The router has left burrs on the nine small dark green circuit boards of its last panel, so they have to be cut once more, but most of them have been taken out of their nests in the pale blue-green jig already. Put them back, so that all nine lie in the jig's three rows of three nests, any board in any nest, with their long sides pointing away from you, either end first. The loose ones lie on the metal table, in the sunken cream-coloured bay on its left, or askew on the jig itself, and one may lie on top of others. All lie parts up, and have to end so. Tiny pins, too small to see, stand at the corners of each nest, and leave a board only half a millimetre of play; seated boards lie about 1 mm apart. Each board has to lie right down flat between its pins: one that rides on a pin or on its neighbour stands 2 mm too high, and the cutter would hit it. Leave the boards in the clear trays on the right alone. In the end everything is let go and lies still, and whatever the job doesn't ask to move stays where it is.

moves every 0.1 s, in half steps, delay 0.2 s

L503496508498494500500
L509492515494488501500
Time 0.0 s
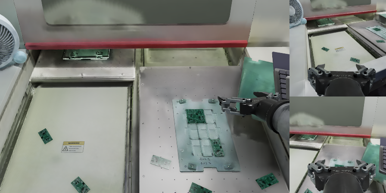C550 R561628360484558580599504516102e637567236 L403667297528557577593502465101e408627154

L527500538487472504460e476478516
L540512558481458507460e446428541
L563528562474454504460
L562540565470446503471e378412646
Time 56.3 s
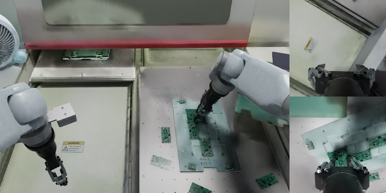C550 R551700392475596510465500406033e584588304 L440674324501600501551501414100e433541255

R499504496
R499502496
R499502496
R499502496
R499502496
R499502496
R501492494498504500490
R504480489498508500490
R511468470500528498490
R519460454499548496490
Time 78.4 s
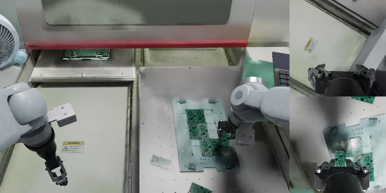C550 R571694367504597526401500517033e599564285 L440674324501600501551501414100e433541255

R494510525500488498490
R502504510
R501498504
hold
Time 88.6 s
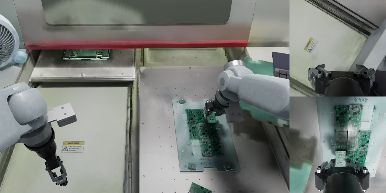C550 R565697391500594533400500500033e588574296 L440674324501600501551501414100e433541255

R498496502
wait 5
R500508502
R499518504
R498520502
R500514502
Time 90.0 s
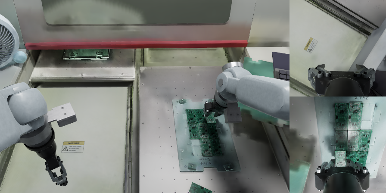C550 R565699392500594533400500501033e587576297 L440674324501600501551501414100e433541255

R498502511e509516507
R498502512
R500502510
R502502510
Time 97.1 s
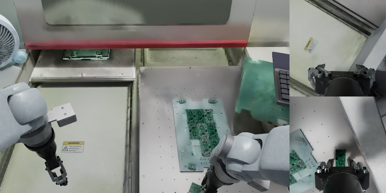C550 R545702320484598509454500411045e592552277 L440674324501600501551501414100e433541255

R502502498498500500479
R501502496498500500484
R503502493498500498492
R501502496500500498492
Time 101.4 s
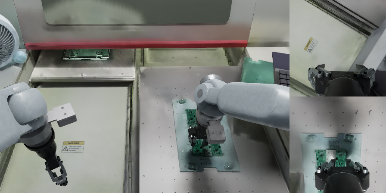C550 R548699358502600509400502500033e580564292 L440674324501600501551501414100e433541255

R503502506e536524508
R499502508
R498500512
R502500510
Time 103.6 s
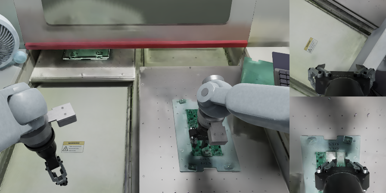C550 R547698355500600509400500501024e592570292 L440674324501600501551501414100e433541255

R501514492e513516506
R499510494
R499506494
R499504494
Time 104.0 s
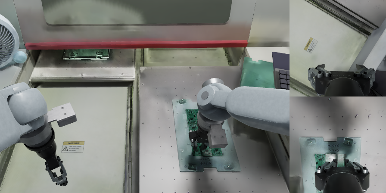C550 R547700355500600509400500501021e593571293 L440674324501600501551501414100e433541255

R499504494
R499504494
R499504494
R499504494
R499504494
R500490502500500500500
R500478510502500500500
R500448549512500500540
R502426585520500501540
R501420605524500500540
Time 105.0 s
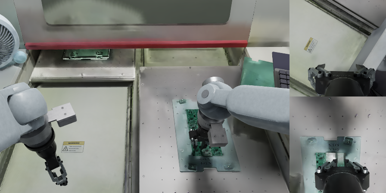C550 R548699355500600509400500501021e593571292 L440674324501600501551501414100e433541255

R502426609524500500540
R500446583520498501540
R502462559514500502528
R500482526506500501513
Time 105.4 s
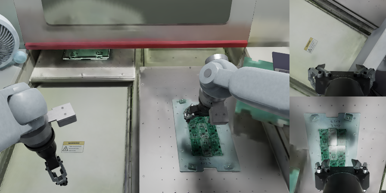C550 R548684376500597526400500500080e592568291 L440674324501600501551501414100e433541255

R500492510
hold
hold
hold
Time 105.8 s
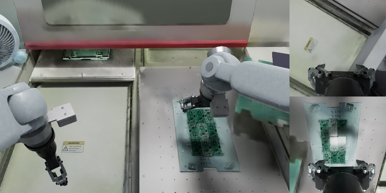C550 R549680382500595530400500500100e592568291 L440674324501600501551501414100e433541255

hold
hold
hold
hold
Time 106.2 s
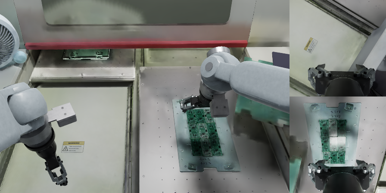C550 R548680382500595530400500500100e592568291 L440674324501600501551501414100e433541255

hold
hold
hold
hold
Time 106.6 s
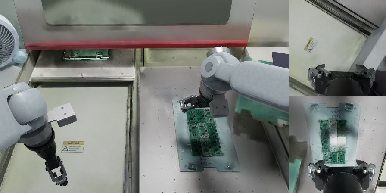C550 R548680382500595530400500500100e592568291 L440674324501600501551501414100e433541255

hold
hold
hold
hold
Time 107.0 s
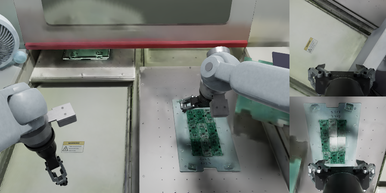C550 R548680382500595530400500500100e592568291 L440674324501600501551501414100e433541255

done
